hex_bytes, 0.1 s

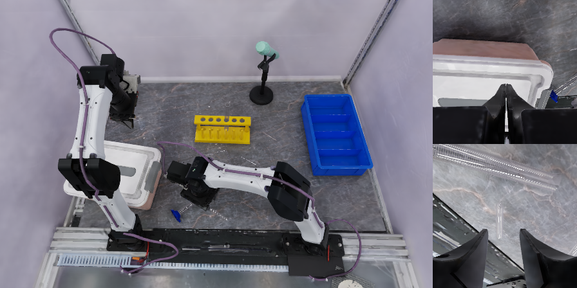R -60 901 281, -8 100 6, 53 -1 85, 38. L -312 720 497, 2 97 24, 99 0 -10, 0. Camera 967, -3 87 50, 100 4 0

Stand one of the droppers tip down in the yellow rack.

8017FC8208008008008D7800800800800800800FFF
